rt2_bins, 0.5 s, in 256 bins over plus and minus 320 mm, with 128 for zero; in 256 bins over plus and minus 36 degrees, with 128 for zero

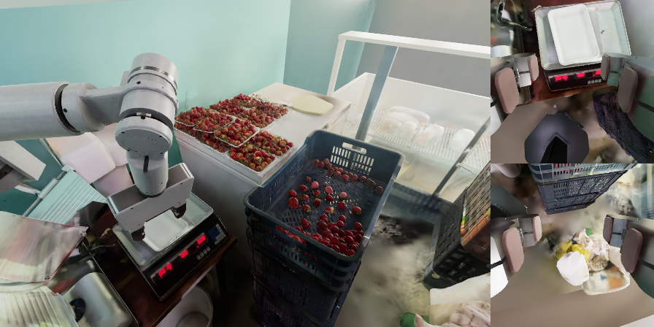R 265 -515 530, 31 0 -95, 60 -78 20, 101. L 478 255 326, 37 29 -88, 62 -79 0, 102. Base. Camera 60 0 874, 78 1 -62, 1 -100 -1

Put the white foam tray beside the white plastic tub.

0 128 128 128 128 128 128 0 128 128 128 128 128 128 0 138 127 128
